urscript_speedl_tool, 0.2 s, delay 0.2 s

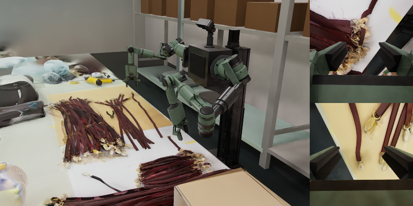R -207 770 2527, 0 100 -2, -99 0 -11, 74. L 160 732 1482, 29 95 11, 58 -27 77, 58. Camera 864, 0 34 94, 100 0 0

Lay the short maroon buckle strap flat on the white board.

halt
